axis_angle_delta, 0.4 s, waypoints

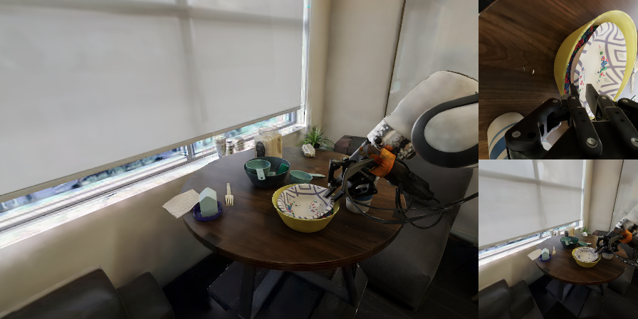R 506 111 83, 53 20 -83, 73 40 56, 19. Camera 295 627 419, 68 -63 -39, -70 -71 -8

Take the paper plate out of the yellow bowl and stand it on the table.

position: 0.8 0.8 -2.2; rotation: -0.01 0.66 0.75 2.0; gripper: 1.9
